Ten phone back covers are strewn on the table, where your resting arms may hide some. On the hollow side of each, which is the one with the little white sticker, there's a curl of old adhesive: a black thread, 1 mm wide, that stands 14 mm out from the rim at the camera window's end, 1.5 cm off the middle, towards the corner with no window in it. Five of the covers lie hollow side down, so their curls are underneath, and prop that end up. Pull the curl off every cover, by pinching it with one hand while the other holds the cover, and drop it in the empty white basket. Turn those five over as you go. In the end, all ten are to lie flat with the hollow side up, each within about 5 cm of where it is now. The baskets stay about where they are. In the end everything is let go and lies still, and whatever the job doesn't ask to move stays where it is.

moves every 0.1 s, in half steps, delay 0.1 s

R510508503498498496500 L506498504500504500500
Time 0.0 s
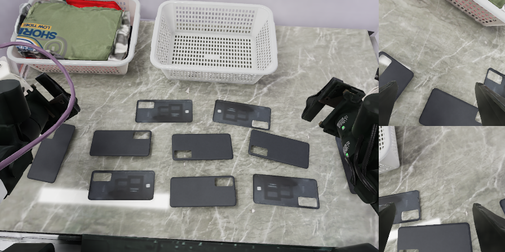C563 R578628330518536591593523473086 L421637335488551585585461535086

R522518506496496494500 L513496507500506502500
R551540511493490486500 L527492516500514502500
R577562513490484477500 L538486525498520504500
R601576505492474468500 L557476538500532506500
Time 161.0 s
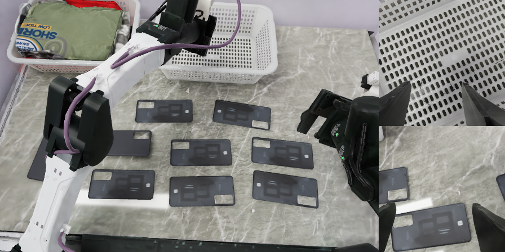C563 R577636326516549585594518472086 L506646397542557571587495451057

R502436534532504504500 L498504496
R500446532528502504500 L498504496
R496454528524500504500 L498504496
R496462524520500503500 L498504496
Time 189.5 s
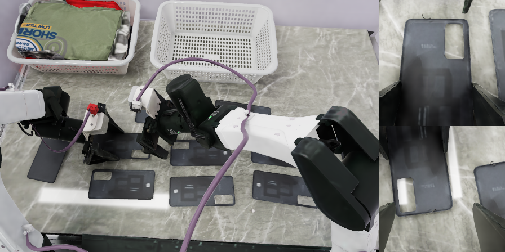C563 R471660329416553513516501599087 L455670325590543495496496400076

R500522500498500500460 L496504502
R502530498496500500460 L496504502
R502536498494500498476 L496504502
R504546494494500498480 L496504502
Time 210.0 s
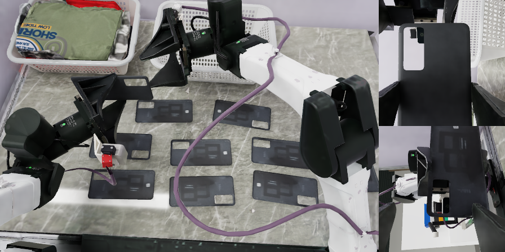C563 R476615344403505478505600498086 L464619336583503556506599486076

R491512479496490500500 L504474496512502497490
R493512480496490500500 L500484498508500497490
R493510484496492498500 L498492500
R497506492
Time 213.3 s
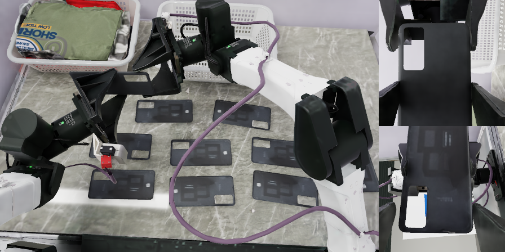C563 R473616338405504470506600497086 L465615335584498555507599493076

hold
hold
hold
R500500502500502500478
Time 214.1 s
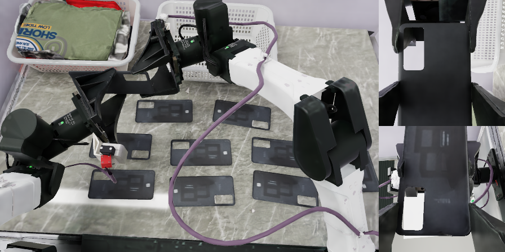C563 R472616337405505470506600497076 L465614335583497555507600494076

R500498500500500500488 L500504500
L500504500
L500504500
L500504500
L500504500
L500504500
L500504500
L500504500
L500504500
hold
L500504500
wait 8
L500504500498500502514
L500504500498500502511
L500502500498500502509
L500494500
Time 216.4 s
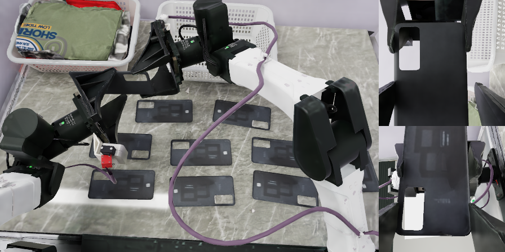C563 R472617337405505470507600496076 L465616335583499555507599492085

L498492500
R500496500 L498492500
R500496500 L500492500
R500496500 L504492496504504500500
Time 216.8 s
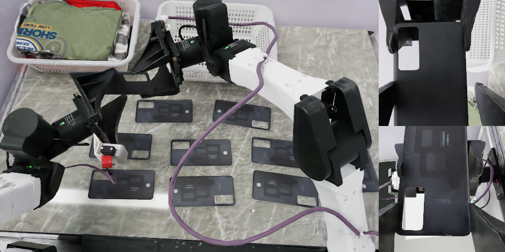C563 R472617337405505470507600495076 L465616335583499555506599491085

R500496500 L508492493504506500500
L517494481504516500500
L528494466504528502500
R504500502506502504490 L542496443502544502500
R506504504508502503490 L553500424502558504500
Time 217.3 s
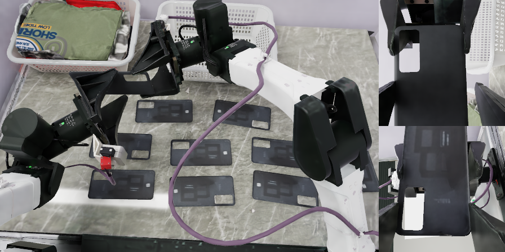C563 R472617337405505470506600496076 L466615334585499552506599492085

R512522505520506505490 L555504420494560502500
R520540507528510504490 L551506422486558503500
R528562506544514505490 L539500447476540502500
R532572506558516504490 L532492466468526500500
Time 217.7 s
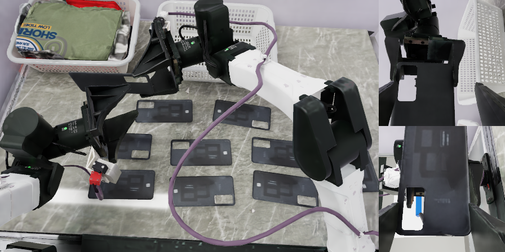C563 R472619337405504470503600507076 L472618325595503530502599485085

R537562510573518505490 L525492488460512501500
R539552513583518506490 L520504501450504501500
R537548514587516506490 L513522507442498504500
R531548514588514504490 L507530514438492506500
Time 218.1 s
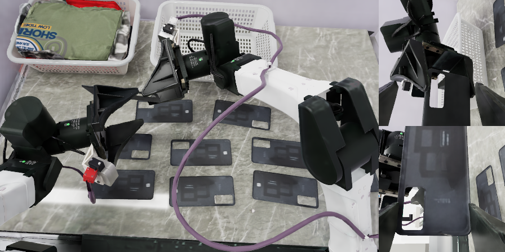C563 R476628337403509478501593536076 L476618323597509522499594467085

R525550510588510502490 L503534514438486508500
R520550507586508500490 L501532514439484510500
R518546503586506498490 L497534512441482512500
R514542499586504498490 L493534513441480512500
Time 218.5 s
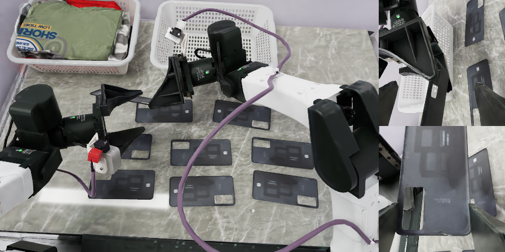C563 R478634338402514485500572569076 L476625325595520523498580440085

R512538495588502496490 L487534511441478514500
R505538488588498496490 L485536509441478514500
R496538476588492494490 L479534509441476516500
R492538468586488492490 L475530510443474518500
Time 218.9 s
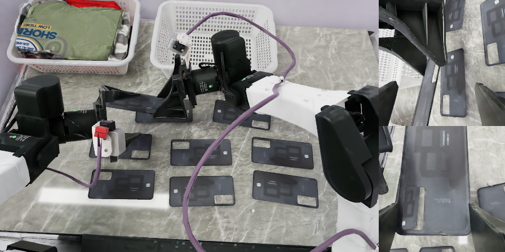C563 R479638338402518491499539592076 L473630326591533525500561420085

R489540463582486492490 L468524508445472520500
R491540459580484493490 L464518508447470520500
R493536462568486493490 L466522508451472519500
R498530466558488494490 L468526508455476517500
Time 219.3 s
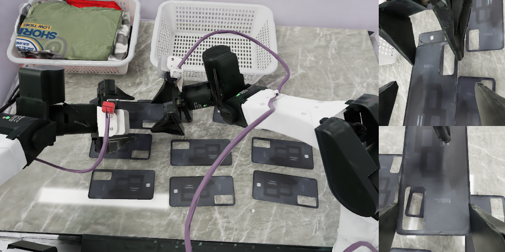C563 R476642333403523491491503600076 L469633326584548525505538408085

R502522478540494493490 L478536507465484512500
R507516483526498494490 L485538509473488510500
R509512489514500495490 L491530511482492505500
R513514489506500496490 L495516516490494503500
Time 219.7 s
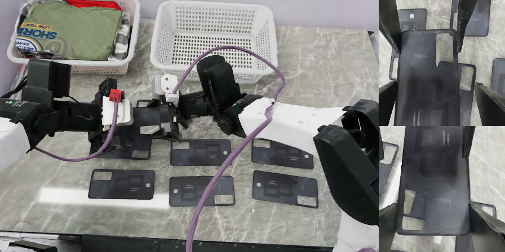C563 R474644331404525491486483598076 L466640325579559519510519402085

R513516487 L499500520
R513516485 L500490524504496498500
R513516485498502494490 L500488524506496498500
R511514487 L502488524506496498500
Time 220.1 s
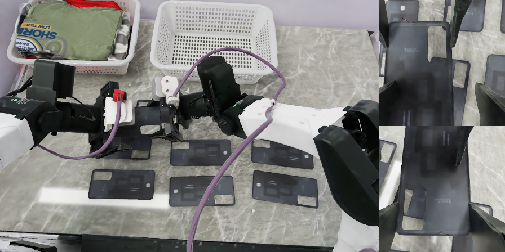C563 R475644330404526491486480597076 L466643324578561517510515402085

R507508491 L502488524506496498500
R504504496 L502488524506498498500
R502506496 L501488522508498497500
R502506496 L501488518508498497500
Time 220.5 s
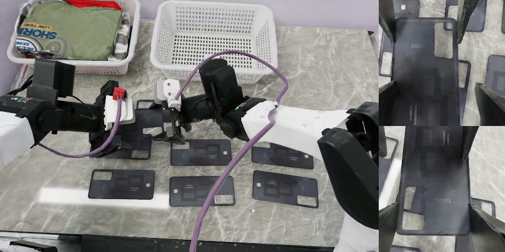C563 R476645330404527492487480597076 L466642325577561518511514402085

R502506496 L501490512508500497500
R500506496 L501492508
R500504498 L500494504
L502496502
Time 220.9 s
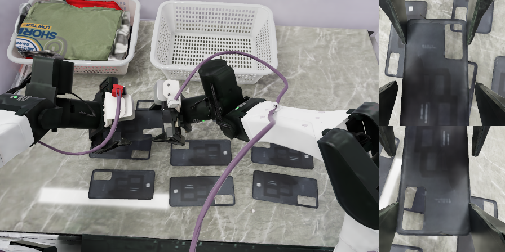C563 R476645329404528492486481597076 L466641327578560520512516402085

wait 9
L502502498498500500500
L502504498
L502510498496500500500
L500516500494500500500
L500520500492500501500
L500524500490500501500
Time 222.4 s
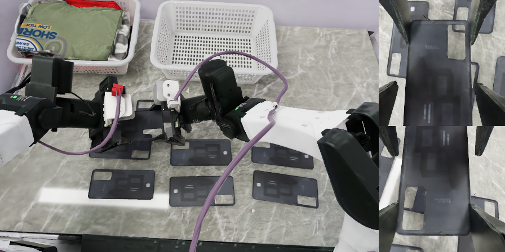C563 R476645329404528492486481597076 L466642327578560520512517402085

L500526498490500501500
L500520498492500501500
L502516498494500500500
L502514498
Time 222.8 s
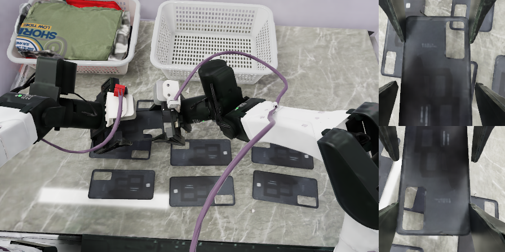C563 R476645329404528492486481597076 L466644327577561518512514402085

L502512498
L500512498
L500510498
L500510498
L500510498
L500508498
L500504498
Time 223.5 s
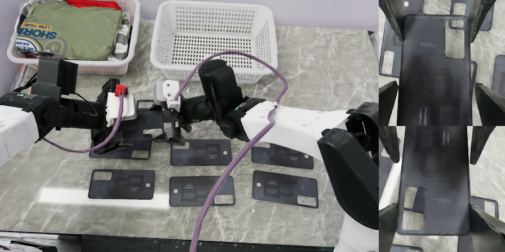C563 R476645329404528492486481597076 L466645327577561517512513402085

hold
L500502496
L500502496
hold
hold
L500502496
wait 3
L500502498498500500477
L500502498498500500477
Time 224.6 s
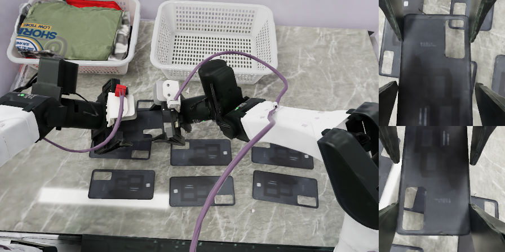C563 R476645329404528492486481597076 L466645328577561517512513402082

L500502498498500500484
L500502498498500500488
L500502498498500500488
L500502498498500500488
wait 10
R500500500500500500514
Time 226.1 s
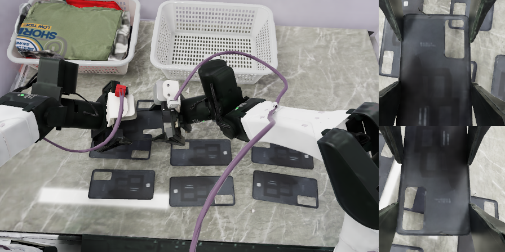C563 R476645329404528492486481597076 L466645327577561517512513402076

R500500500500500500511
R500500500500500500510
hold
L500494502
